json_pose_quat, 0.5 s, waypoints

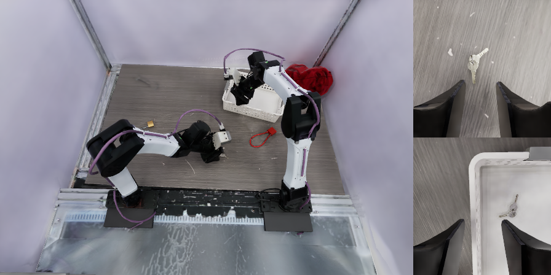R 451 -128 108, 18 52 -84, 96 -28 3, 47. L 196 -30 47, 16 -76 -62, -97 -25 6, 37. Camera -192 26 909, 48 -1 -88, 2 -100 2
{"right": {"position": [0.451, -0.128, 0.108], "rotation": [0.161, -0.764, -0.579, -0.237], "gripper": 0.047}, "left": {"position": [0.196, -0.030, 0.047], "rotation": [0.285, 0.719, -0.543, 0.326], "gripper": 0.037}}

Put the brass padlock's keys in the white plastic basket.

{"right": {"position": [0.447, -0.124, 0.122], "rotation": [0.148, -0.760, -0.580, -0.252], "gripper": 0.048}, "left": {"position": [0.206, -0.044, 0.055], "rotation": [0.273, 0.719, -0.528, 0.361], "gripper": 0.036}}
